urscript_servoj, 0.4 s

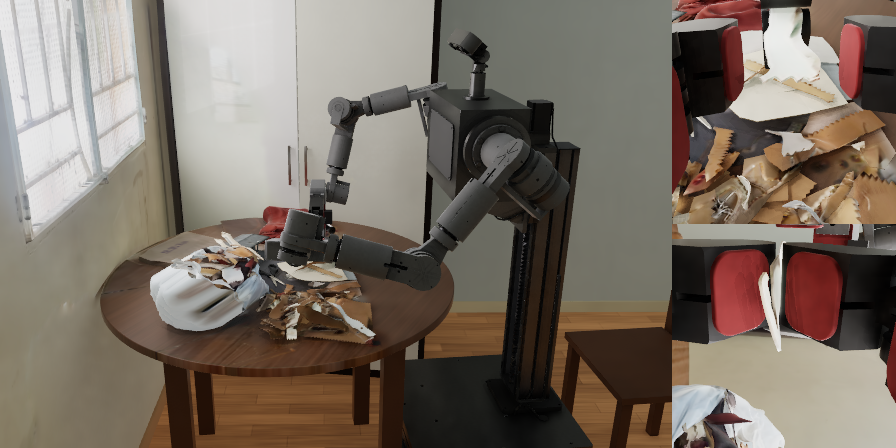R joints -16 75 -64 -66 -109 72 103, 435 -15 185, 11 99 0, 1 0 100, 2. L joints -131 -82 104 -66 -88 95 77, 445 51 192, -16 -94 -31, -98 19 -5, 66. Camera 561 1777 880, -10 -93 -34, -99 10 0
servoj([-0.2843, 1.3106, -1.1162, -1.1502, -1.8996, 1.2519, 1.8050]) # right
rq_move(250) # right
servoj([-2.2829, -1.4307, 1.8134, -1.1489, -1.5377, 1.6544, 1.3362]) # left
rq_move(97) # left

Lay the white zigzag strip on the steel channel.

servoj([-0.2824, 1.3099, -1.1116, -1.1513, -1.8985, 1.2510, 1.7971]) # right
rq_move(251) # right
servoj([-2.2838, -1.4400, 1.8222, -1.1411, -1.5362, 1.6457, 1.3347]) # left
rq_move(236) # left
